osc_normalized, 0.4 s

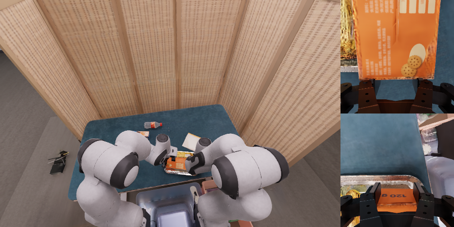R 285 -217 69, -2 0 -100, -98 19 2, 45. L 334 19 67, -3 1 -100, -98 18 3, 44. Camera -121 -10 1131, 66 -3 -75, -8 -100 -3

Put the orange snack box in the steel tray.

[0.060, -0.016, -0.102, 0.000, 0.000, 0.000, -0.06, 0.060, -0.005, -0.101, 0.000, 0.000, 0.000, -0.06]
